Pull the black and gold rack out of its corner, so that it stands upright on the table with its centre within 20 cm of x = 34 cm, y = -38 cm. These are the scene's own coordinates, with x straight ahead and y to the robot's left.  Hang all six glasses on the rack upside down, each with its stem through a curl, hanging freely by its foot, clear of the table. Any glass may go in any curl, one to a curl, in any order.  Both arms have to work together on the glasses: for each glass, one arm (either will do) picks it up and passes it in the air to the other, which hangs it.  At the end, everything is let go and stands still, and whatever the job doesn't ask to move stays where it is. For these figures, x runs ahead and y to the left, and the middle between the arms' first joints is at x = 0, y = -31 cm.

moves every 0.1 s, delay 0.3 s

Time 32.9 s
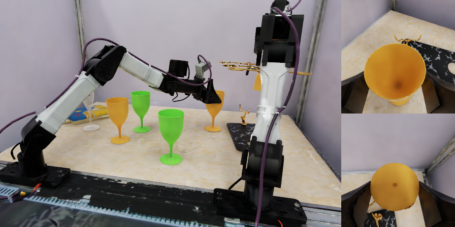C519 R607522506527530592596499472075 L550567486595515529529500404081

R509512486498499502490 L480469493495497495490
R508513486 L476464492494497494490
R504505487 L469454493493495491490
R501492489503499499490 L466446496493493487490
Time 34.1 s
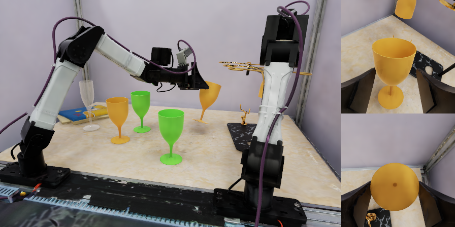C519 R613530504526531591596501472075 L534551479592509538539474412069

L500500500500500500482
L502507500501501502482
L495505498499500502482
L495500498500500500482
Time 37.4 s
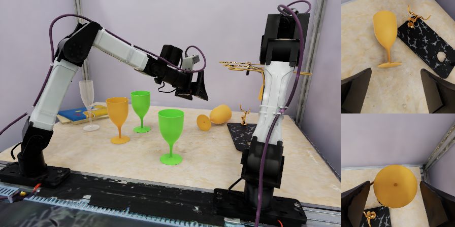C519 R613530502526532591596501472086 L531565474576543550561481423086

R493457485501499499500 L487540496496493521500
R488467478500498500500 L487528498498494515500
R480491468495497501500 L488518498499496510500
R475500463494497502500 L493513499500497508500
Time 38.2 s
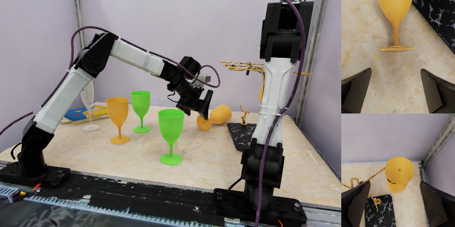C519 R608516491525533591596501473086 L531582473555565552570497429086

R470511467493494501491 L498506499
R469513467492493502491
R468515468491492502482 L501498500
R467517470490491502482 L501497501
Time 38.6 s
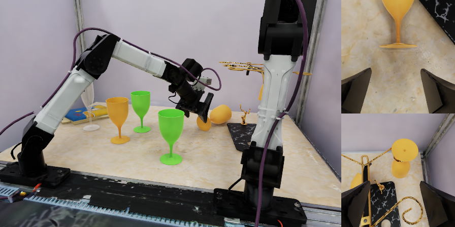C519 R600515476523537590597500475085 L529585472551568553571501430086

R468519473490491502482 L502497501
R471521477490491503482 L501498500
R475520482491492503484 L501498500
R480518489492493502489
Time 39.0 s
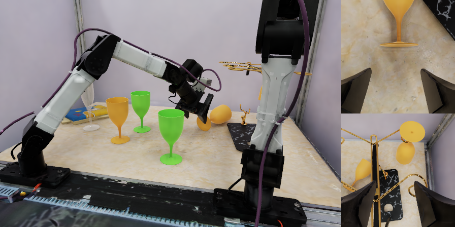C519 R592515465519542589598500480063 L529586472550569553572502430086

R482517492493494502500
R484516494493494502500
R485515495494495502500
R487513496495495502500
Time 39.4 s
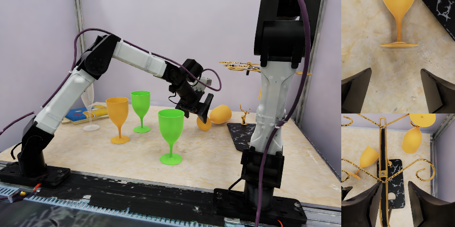C519 R587517458514548587599500484044 L529585472550569553572502430086

R487513497495495502500
R487513497495495502500
R487513497495496502500
R488512499496496502500
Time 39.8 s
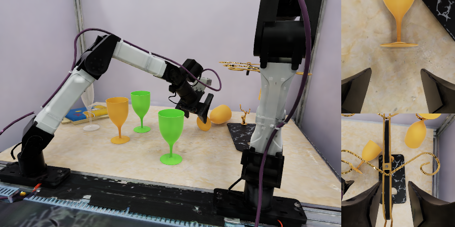C519 R584519455512551585599500487044 L529585472550569553572502430086

R490511501496496502500
R493510504497497501500
R494510505497497501500
R494509506497497501500
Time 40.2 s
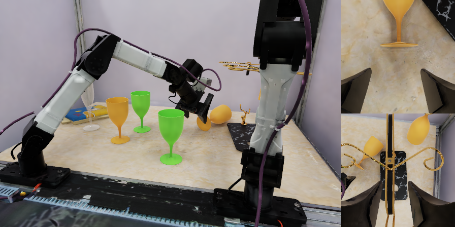C519 R583520452510552585599500488044 L529585472550569553572502430086

R494509506497497501500
R495509506498497501500
R498508505
R500508505
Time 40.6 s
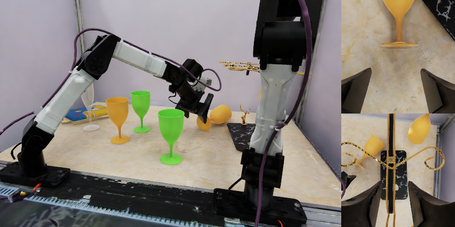C519 R582520452509553584599500489044 L529585472550569553572502430086

R501507504
R501505503
R501501502
R500498501
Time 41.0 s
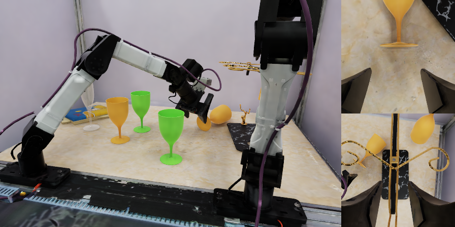C519 R581521453507554584600500491044 L529585472550569553572501430086

R501497501
R501497501
R501497501
R501497501
R501498500
R500498500
hold
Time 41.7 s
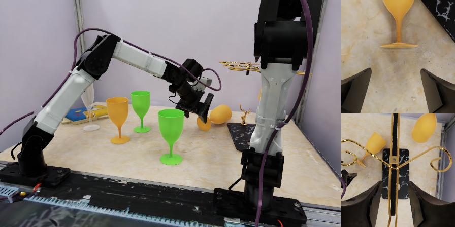C519 R581523453507555583600501491044 L529585473550568553572501430086

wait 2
L504502503
L509505507500499500500
L515509513
L520514516
L516522514
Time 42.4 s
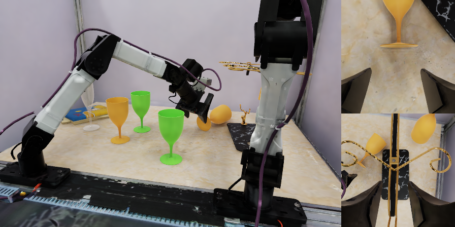C519 R581522454507554584600501491044 L530585473550568553572501430086

L508528511498499504500
L503527509497499505500
L502522508498499504500
L503518508498499503500
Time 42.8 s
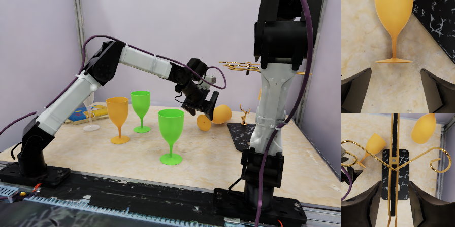C519 R581522454507554584600501491044 L537585477553565554572500430086

L500516506498499503500
L499516506498499503500
L499518507498499503500
L500519508498499503500
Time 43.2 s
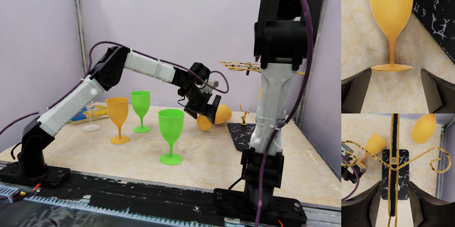C519 R581522454507554584600501491044 L539588478552566554572500430086

L499520508498499503500
L497518507498499504500
L495515506498499504500
L495512506499499503491
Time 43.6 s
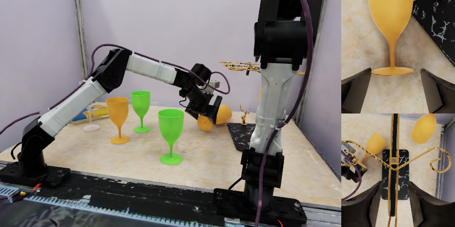C519 R581522454507554584600501491044 L540590479553565554572500430086

L495511505499499503491
L495512505499499503482
L495512504499499503482
L496510503499500503482
